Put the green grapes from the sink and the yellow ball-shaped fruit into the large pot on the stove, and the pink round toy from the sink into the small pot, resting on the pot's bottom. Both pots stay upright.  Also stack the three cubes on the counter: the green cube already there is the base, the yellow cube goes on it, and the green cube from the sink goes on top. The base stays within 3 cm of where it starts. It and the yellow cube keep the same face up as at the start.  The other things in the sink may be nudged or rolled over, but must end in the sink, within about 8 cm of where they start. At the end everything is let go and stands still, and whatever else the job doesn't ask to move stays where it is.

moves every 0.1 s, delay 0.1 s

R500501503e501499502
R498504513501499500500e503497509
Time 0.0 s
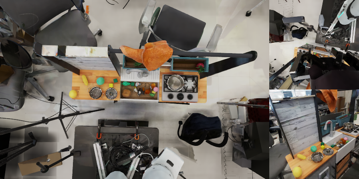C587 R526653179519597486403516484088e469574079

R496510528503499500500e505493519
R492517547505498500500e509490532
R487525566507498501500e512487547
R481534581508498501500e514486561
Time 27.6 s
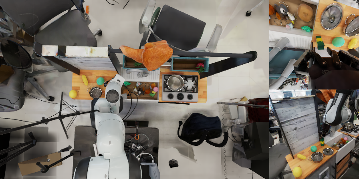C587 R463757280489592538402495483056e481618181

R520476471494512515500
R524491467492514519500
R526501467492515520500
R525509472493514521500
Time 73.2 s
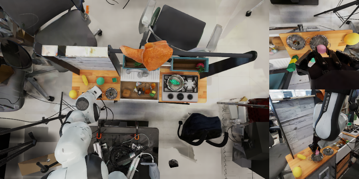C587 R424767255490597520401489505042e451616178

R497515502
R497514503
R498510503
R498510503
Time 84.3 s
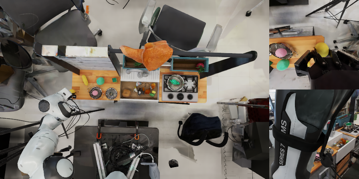C587 R378773255500597523400498508048e419632166

R544464492
R553474491498498498490
R557481492499498498490
R555483492500497499490
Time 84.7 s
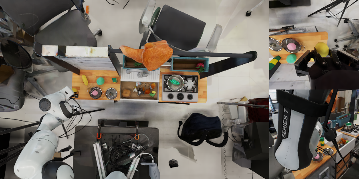C587 R390765256501598521400500509048e424623167

R550483492500497499490
R548482492500497500490
R547481493501496500490
R545481493501496500490
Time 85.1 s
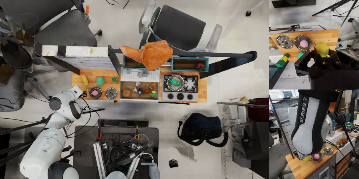C587 R403763256502598521400500509048e429618168

R546481493501496500490
R546481493501496500490
R545481493501496500490
R546481494501496500490
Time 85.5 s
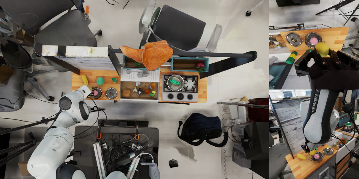C587 R419759258502598522400500509048e437613170

R546482494501496500490
R544482495501496500490
R545483495501496500490
R545484495501495500490
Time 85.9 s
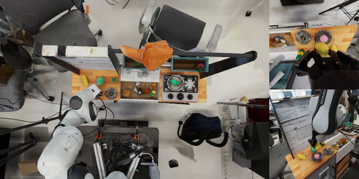C587 R433757259502598522400500509048e445609172

R544485495501495500490
R544485495501495500490
R544486495501496500490
R544487496501496500490
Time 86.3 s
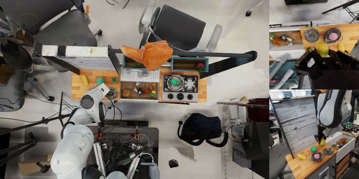C587 R448755259502598522400500508048e454607173

R544487496502496499490
R544488496502495499490
R543489496502495499490
R543489496502495500490
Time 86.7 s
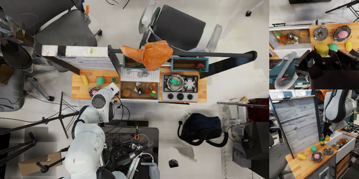C587 R462753260502597522400500508048e463605174

R544489497502496500490
R544489497502496499490
R544489498501496499490
R542490498501495499490
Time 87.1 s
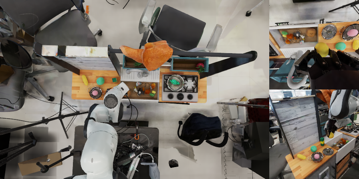C587 R477752261501597523400499508048e473605174

R542490498501495499490
R543490499501495499490
R543490501501495499490
R543491502501496499490
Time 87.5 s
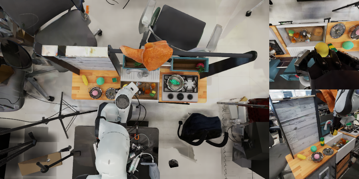C587 R490751261501597524400499507048e482604173

R543491502501496499490
R543493502500496499490
R543494502499495499490
R543496503499495499490
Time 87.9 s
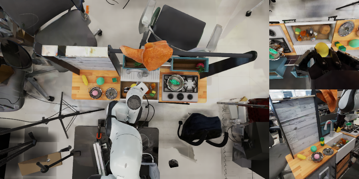C587 R505749262501597526400499507048e490604171

R544497504499495499490
R544499504499496499490
R544500505500496499490
R544501505500496499490
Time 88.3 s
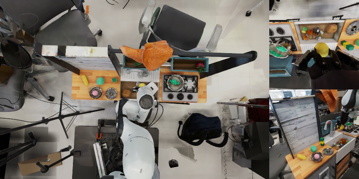C587 R519747263501597526400499506048e498605169

R544502505500495499490
R544502506499495499490
R544502506499495499490
R544502507499496499490
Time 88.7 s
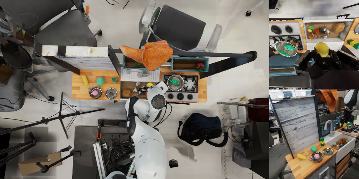C587 R533746263501596527400499505048e505608167

R545502507500496499490
R545502507500496499490
R545503507500496499490
R546503507499496499490
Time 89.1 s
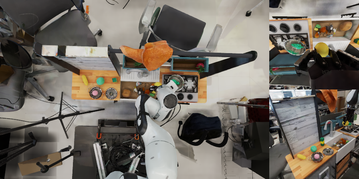C587 R547746265501596527400499505048e511611166

R546503507499496499490
R546503508499496499490
R545503508500495499490
R532504507500496499490
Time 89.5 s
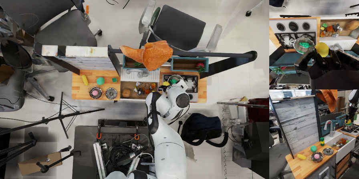C587 R561745265500596527400499505048e517615165

R529505507499496499490
R526505506499496499490
R525504507499496498490
R520504505499496498490
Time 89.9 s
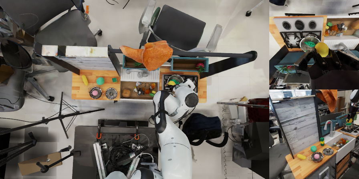C587 R569745267500596528400499504048e520619164

R518506504499496498490
R515507503499496499490
R514508503499496499490
R513508503499497499490
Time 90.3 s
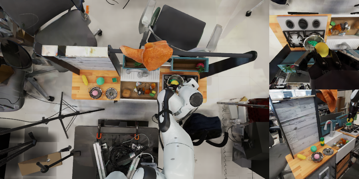C587 R574746267500596529400499504048e522622164

R512507502499497498490
R511507502499497498490
R510507502498496498490
R509506501498496498490
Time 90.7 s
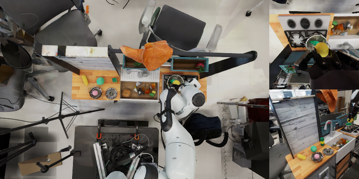C587 R577747268500596529400499504048e523625164

R507505501498496498490
R505505500498497498490
R503504500498497498490
R502504500498497498490
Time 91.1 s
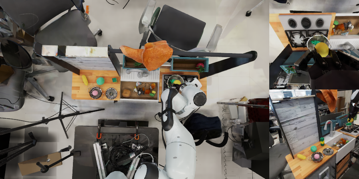C587 R578747268500596529400499504048e524626164

R502504499498497498490
R502504499498497498490
R501503500498497499490
R501502500
